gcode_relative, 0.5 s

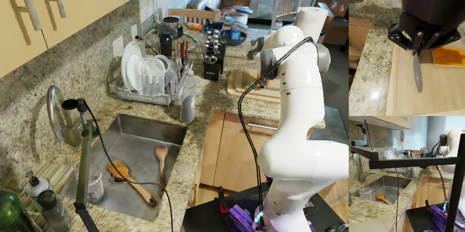R 670 -389 206, 8 -6 -100, 81 -58 10, 6. Camera -304 493 961, 73 -26 -63, -33 -94 0

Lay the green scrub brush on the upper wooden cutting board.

G91 G1 X0.5 Y-0.7 Z-0.1 A0.0 B0.0 C0.0 S0.3
